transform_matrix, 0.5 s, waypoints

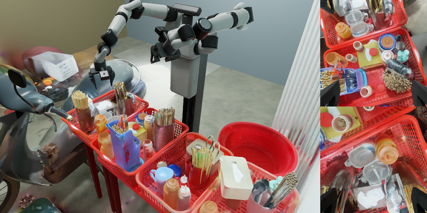R 500 -129 378, 3 6 -100, 91 -43 0, 75. L 370 141 556, -7 -65 -76, -96 25 -13, 73. Camera 1093 812 983, -61 -56 -56, -68 74 0
right matrix: 0.424 0.905 0.033 0.500 0.903 -0.425 0.062 -0.129 0.070 0.004 -0.998 0.378; gripper: 0.075
left matrix: -0.278 -0.958 -0.066 0.370 -0.721 0.253 -0.645 0.141 0.635 -0.131 -0.761 0.556; gripper: 0.073

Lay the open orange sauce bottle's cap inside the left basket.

right matrix: 0.424 0.905 0.033 0.500 0.903 -0.426 0.062 -0.129 0.070 0.003 -0.998 0.379
left matrix: -0.272 -0.942 -0.198 0.377 -0.902 0.321 -0.287 0.058 0.334 0.101 -0.937 0.340; gripper: 0.074
